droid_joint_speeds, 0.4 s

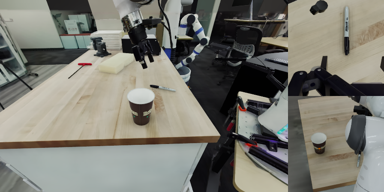R joints -1 33 21 -80 -9 88 9, 573 163 116, -39 -9 -92, -21 98 -1, 88. Camera 276 632 317, 47 -68 -56, -82 -57 -1

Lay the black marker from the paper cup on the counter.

[0.01, 0.01, -0.01, 0.01, 0.00, 0.00, 0.00, 0.00]
